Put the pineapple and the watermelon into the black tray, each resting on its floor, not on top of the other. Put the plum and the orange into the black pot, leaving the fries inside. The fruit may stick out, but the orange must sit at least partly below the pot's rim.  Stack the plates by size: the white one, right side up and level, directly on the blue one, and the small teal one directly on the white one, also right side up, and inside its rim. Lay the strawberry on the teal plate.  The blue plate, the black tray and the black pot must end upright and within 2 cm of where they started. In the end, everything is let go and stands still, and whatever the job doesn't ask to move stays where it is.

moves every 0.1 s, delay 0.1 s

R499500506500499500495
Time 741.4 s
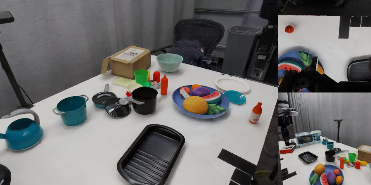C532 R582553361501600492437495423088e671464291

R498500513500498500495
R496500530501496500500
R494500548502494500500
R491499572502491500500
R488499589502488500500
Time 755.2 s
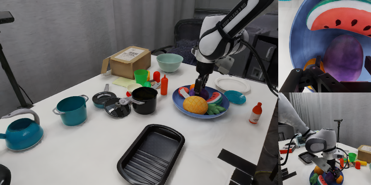C532 R569618429499600500446499416068e618481348

R500499500500500500460
R500499500500500500460
R500499500500500500460
R500499500500500500460
hold
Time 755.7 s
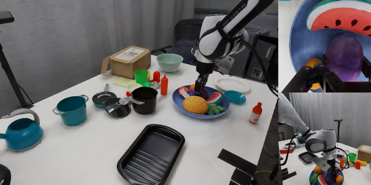C532 R569618429499600500446499416058e619481348

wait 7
R501495499
R502490497
R502476497
R503464497
R502449495
R502439494
R491442493
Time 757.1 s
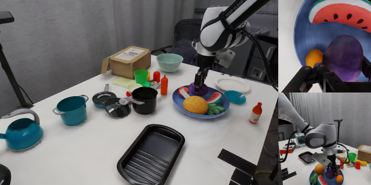C532 R567606429496600501446498416058e622477344

R480449492499500497490
R459467489499501496490
R443483486499501495490
R427496484500501495490
R417504485500502495490
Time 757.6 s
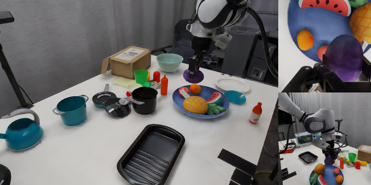C532 R555591425494600500448497415058e623474339

R412508488500502495490
R411510491500503494490
R417510495501503494490
R423509497501503494490
R436509500501502494490
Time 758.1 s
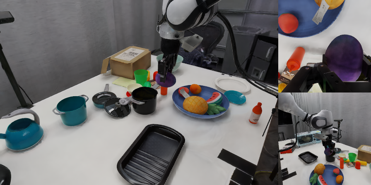C532 R520590415495600498448496414058e609483341

R446508502501502495490
R461507506502503495490
R472507507502503495490
R485506508502503495490
R492505507502503495490
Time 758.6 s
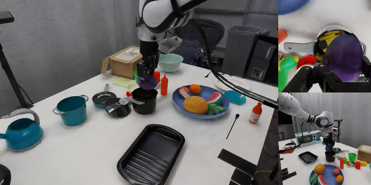C532 R506591413495600498448496414058e601492343

R497505507502503495490
R499505505502502495490
R500505505502502495490
R501505504502502495490
R500505504502502496490
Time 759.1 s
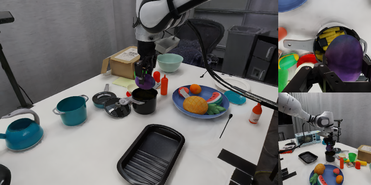C532 R505591415497600498448497415058e599494344

R499504502
R499502501
hold
R501498501
R502498501
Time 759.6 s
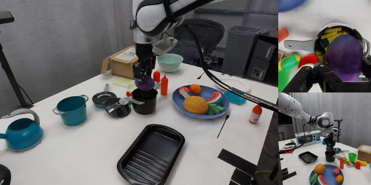C532 R504593415500600500446500416058e598497345

R502498501
hold
hold
R501500498
R501500498
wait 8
R499504499
R497508500
